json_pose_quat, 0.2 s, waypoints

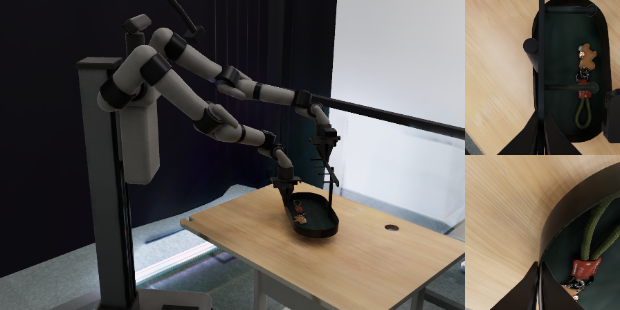R 493 19 62, 4 -21 -98, 98 18 0, 3. L 628 47 210, 7 -49 -87, -99 -14 0, 5. Camera 472 -1756 889, -9 94 -34, 100 10 0
{"right": {"position": [0.493, 0.019, 0.062], "rotation": [0.081, 0.635, 0.765, -0.069], "gripper": 0.003}, "left": {"position": [0.628, 0.047, 0.210], "rotation": [0.166, 0.731, -0.633, 0.194], "gripper": 0.005}}

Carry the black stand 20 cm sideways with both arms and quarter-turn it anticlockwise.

{"right": {"position": [0.432, 0.036, 0.061], "rotation": [0.090, 0.506, 0.856, -0.055], "gripper": 0.000}, "left": {"position": [0.550, 0.109, 0.208], "rotation": [0.132, 0.823, -0.509, 0.216], "gripper": 0.000}}
